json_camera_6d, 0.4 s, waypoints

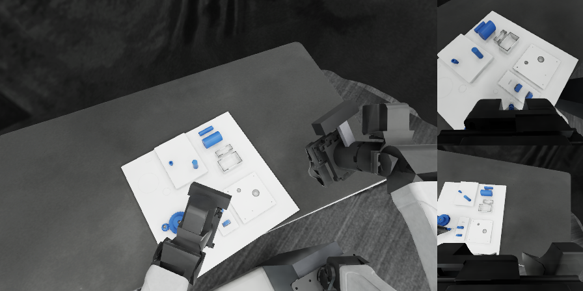R 246 51 626, -33 -5 94, 81 -53 26, 60. L -36 214 695, 20 -13 97, 93 33 -15, 10. Camera 762, 0 -42 -91
{"right": {"position": [0.246, 0.051, 0.626], "rotation": [-0.481, -0.849, -0.218, 0.811, -0.526, 0.257], "gripper": 0.060}, "left": {"position": [-0.036, 0.214, 0.695], "rotation": [0.303, -0.935, -0.183, 0.932, 0.331, -0.148], "gripper": 0.010}}

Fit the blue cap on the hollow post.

{"right": {"position": [0.246, 0.051, 0.626], "rotation": [-0.481, -0.849, -0.218, 0.811, -0.525, 0.258], "gripper": 0.059}, "left": {"position": [-0.034, 0.212, 0.703], "rotation": [0.324, -0.943, -0.072, 0.932, 0.331, -0.150], "gripper": 0.000}}
